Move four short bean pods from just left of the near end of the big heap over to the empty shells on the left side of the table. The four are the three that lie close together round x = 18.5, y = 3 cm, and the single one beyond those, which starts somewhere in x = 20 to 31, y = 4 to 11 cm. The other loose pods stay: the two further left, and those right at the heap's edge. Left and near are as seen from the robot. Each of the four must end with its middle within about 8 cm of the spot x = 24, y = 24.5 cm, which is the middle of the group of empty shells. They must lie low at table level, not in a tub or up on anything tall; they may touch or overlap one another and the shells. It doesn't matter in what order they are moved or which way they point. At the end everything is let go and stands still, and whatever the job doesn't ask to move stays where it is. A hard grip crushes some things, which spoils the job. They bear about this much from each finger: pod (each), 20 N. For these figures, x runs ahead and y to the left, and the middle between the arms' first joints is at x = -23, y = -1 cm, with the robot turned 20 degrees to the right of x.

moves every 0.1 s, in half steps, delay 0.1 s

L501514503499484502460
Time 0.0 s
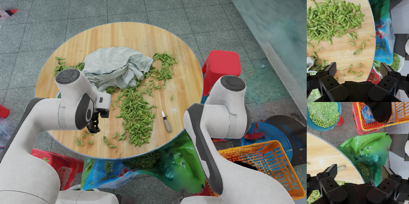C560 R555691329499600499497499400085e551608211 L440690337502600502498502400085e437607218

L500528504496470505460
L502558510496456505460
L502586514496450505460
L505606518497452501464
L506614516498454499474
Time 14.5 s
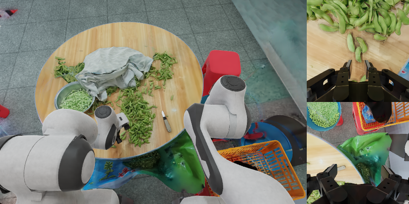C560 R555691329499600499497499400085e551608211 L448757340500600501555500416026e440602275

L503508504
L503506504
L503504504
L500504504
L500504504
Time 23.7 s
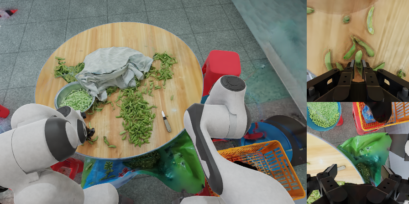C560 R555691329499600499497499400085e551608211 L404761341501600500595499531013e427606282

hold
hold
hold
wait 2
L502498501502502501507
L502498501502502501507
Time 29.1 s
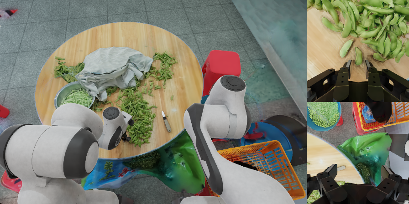C560 R555691329499600499497499400085e551608211 L454762341499600500584500446026e441605281

L504506502
L504502502
L504500502
L504500502501500498490
L504498502501500498490
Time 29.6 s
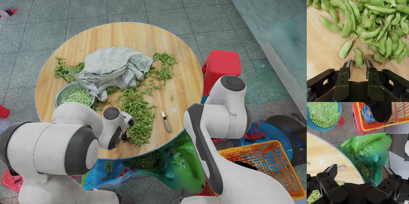C560 R555691329499600499497499400085e551608211 L454762341500600500584500446023e441605283

L504500502500500500492
hold
hold
hold
L499486497
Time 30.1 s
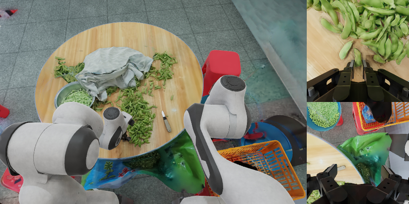C560 R555691329499600499497499400085e551608211 L455762341500600500584500446015e441605282

L498472495
L498454495
L498436495
L496442494
L493452492
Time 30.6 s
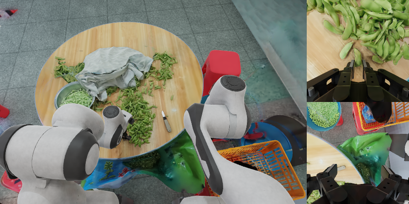C560 R555691329499600499497499400085e551608211 L456758342501600500585500448015e441604279

L493468488
L493480483
L494488481
L494488481
L494488486
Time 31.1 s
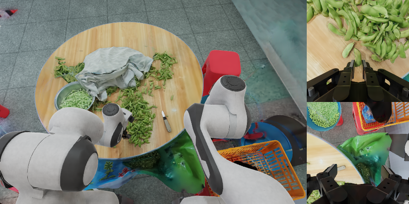C560 R555691329499600499497499400085e551608211 L456756342500600500585500447015e442603275

L494488490
L493492497
L494496499
hold
hold
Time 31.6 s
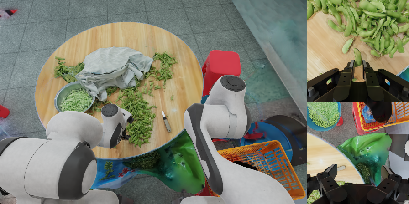C560 R555691329499600499497499400085e551608211 L454754340499600500584500446015e442602272

L504504502
L504504502
L504504502
L502504501
L501504503
L501504503
L501504503
L486504502501504498500
L470504503501508498500
L440504504500512500500
L415504505500516500500
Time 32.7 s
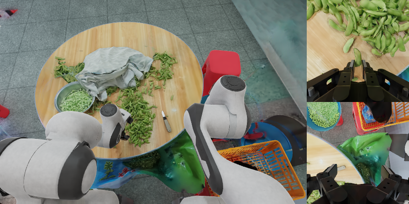C560 R555691329499600499497499400085e551608211 L452754341500600500583500444015e441602271

L422504504500514500500
L416502504500518500500
L414502503500520500500
L414502503500520500500
L408502502500520500500
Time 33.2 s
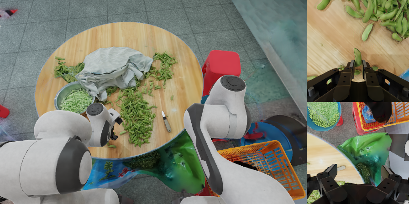C560 R555691329499600499497499400085e551608211 L436754341500600500576500436015e438602272

L404502505500522500500
L408502506500522500500
L407502508500522500500
L415502510500520500500
L423504512500518500500
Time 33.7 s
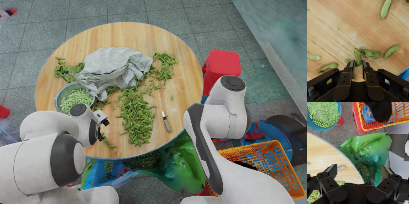C560 R555691329499600499497499400085e551608211 L421754341500600500569500428015e434602272

L448504510500512500500
L457510510498510499500
L466516510498510499500
L466518510498508499500
L468518511499508502500
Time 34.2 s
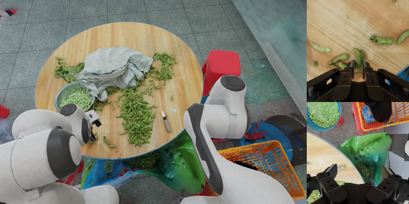C560 R555691329499600499497499400085e551608211 L411754342501600500563500422015e431602274

L475514510
L480516513
L484518514
L485518513
L485516513
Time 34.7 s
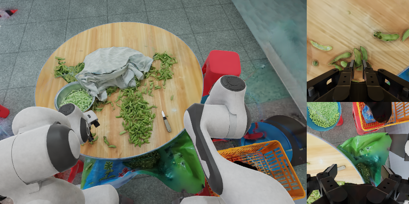C560 R555691329499600499497499400085e551608211 L410756342501600499562499422015e430603277

L486514511
L490512506
L494510504
L494508504
L494506504
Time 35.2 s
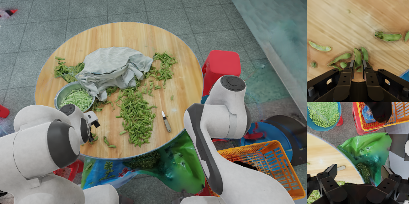C560 R555691329499600499497499400085e551608211 L409758342501600499562498422015e430604279

L494504504
L494504504
L495504502
L496504500
hold
